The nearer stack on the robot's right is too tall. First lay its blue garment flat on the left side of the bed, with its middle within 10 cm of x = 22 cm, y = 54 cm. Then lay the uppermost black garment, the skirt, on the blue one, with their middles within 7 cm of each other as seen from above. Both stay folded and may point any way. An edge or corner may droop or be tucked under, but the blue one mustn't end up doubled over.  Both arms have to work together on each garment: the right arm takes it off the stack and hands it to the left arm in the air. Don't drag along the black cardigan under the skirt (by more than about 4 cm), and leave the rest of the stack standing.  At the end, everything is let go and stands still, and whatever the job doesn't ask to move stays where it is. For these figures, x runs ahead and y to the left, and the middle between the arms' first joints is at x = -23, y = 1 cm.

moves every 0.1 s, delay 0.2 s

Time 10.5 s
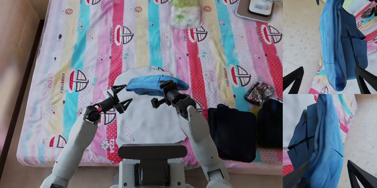C565 R524748374462560570470420552064e585792271 L483762373582505556529582450089e397784244

R500495501
R500496501
R500498500
hold
hold
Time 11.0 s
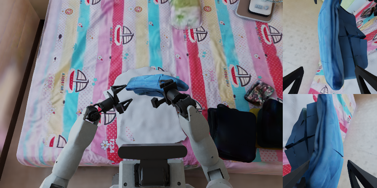C565 R524747374461559571470419551064e585792271 L483762373582506556529582450089e396783244

L503500502
L507500505
L514499511
L520496516
L525495520
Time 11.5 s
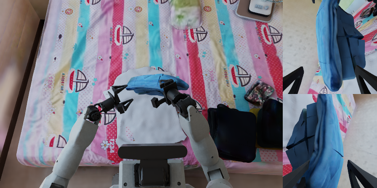C565 R524746374461558571470419550064e585792272 L485763374583506556528582449089e398784247

L527495521
L526496520
L524497519
L521497516
L518498514
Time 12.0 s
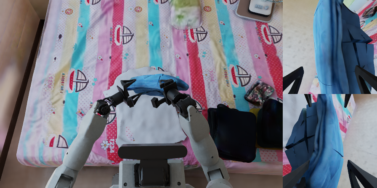C565 R524746374461558571470419550064e585792272 L497763383583506556528582450089e407787256

L512497510
L508498507
L504498504500499500460
L502499502499499500460
L501498501499500500460
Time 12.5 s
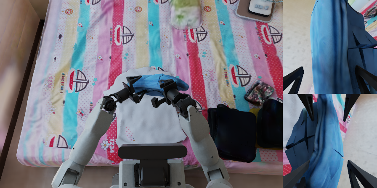C565 R524746374461558572470419550064e585792272 L502764387583506556528582450075e412789261

L501498501500500500460
L501498501500499500460
L500498501500499500460
hold
hold
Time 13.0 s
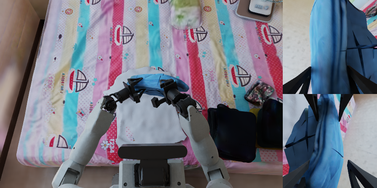C565 R524746375462558572470419550064e585792272 L502763387582506556528581449061e412789262

hold
hold
R499500500499500501527
R500500500499500500527
R500501500500500500523
R501502500500501500505 L501497499501501499460
